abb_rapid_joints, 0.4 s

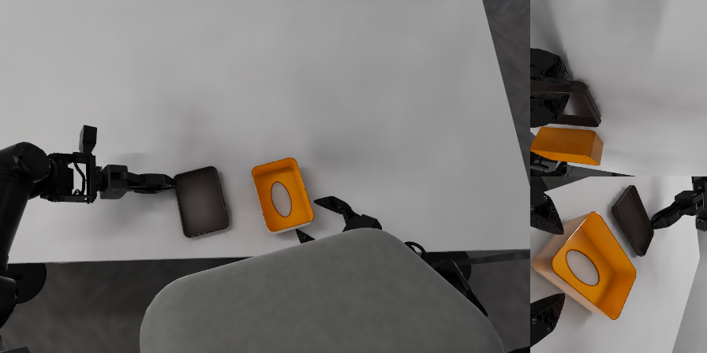R joints 32 -23 8 -119 7 13 38, 302 -86 50, 50 68 -53, 82 -58 3, 76. L joints -33 46 -34 -56 76 73 -34, 394 244 25, 11 -79 -60, 13 -59 80, 10. Camera 145 15 885, 29 -1 -96, -3 -100 0
T_ROB_R: MoveAbsJ [31.7,-22.6,7.6,-119.4,6.8,13.0,38.1], vmax, fine, tool0;
T_ROB_R: g_MoveTo 76.1;
T_ROB_L: MoveAbsJ [-32.7,45.7,-34.4,-56.0,76.4,73.1,-33.6], vmax, fine, tool0;
T_ROB_L: g_MoveTo 10.2;

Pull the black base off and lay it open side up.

T_ROB_R: g_MoveTo 75.6;
T_ROB_L: MoveAbsJ [-34.3,46.6,-39.0,-55.3,79.7,71.0,-33.8], vmax, fine, tool0;
T_ROB_L: g_MoveTo 0.0;
